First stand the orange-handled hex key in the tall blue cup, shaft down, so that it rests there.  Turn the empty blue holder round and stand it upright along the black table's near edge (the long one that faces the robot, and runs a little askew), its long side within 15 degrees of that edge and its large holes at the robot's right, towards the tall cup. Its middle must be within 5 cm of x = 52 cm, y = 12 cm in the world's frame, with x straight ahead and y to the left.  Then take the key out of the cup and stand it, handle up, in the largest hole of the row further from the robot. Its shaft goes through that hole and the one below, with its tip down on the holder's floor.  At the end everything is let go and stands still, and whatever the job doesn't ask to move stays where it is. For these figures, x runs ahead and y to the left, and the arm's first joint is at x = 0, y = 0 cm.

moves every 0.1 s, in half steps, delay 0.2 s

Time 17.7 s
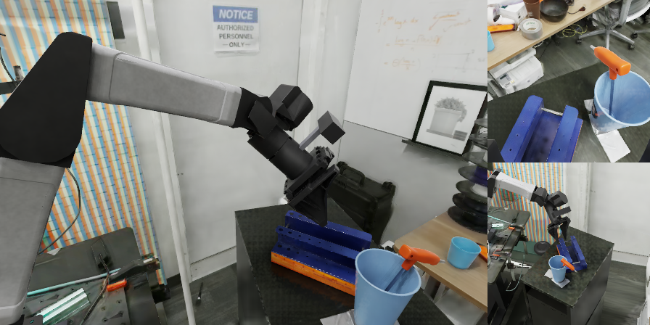C525 R534576349575563479478494403044

R485540505500526489500
R483548503498522493500
R482544505498518493500
R482536507498514493500
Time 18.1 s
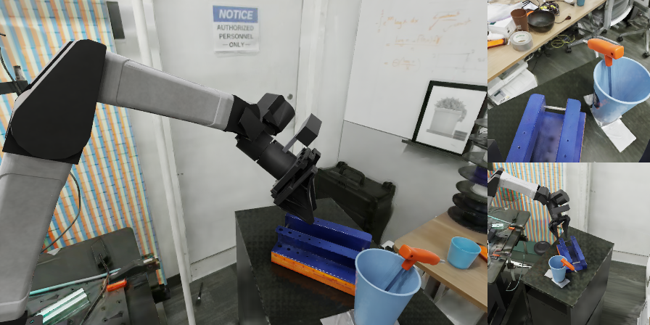C525 R531579353577557470466497406044

R485528505500514494500
R487526502500512494500
R487524502499510496500
R486522503499510496500
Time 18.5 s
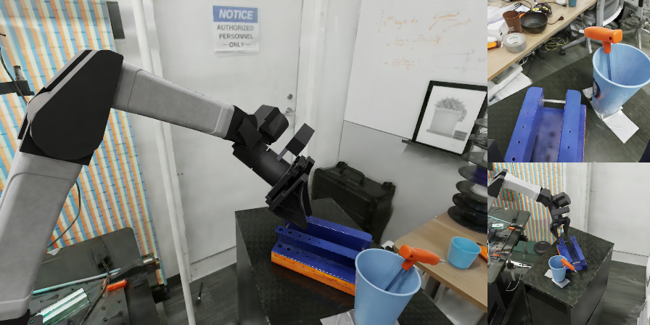C525 R530584356576555466461497408044

R486524503497508497500
R487520502499508499500
R490514499499506499500
R494506497
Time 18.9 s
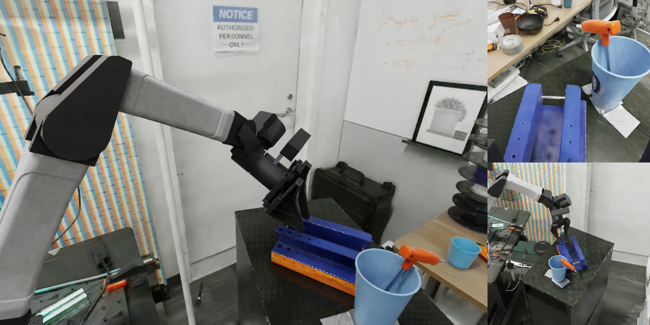C525 R529587357576554463458498409044

R496502499
R494502500
R494502500
R494502500
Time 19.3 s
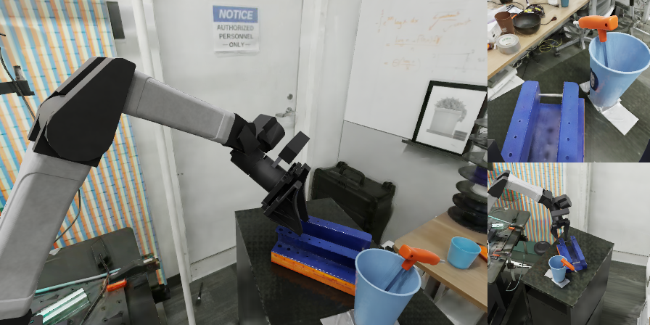C525 R529588356576553462456498410044

R496502499
R496504496
R496504496
R497504497
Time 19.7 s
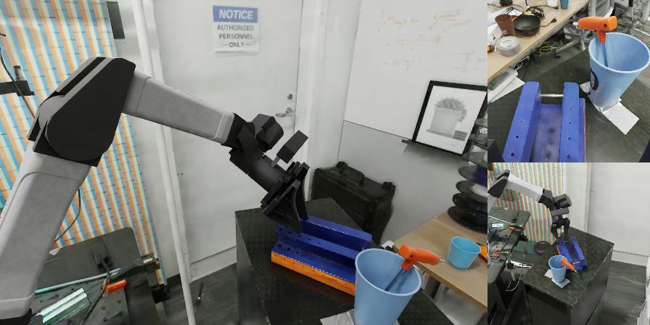C525 R528587357576553462456499410044

R497504497
R497502497
hold
hold
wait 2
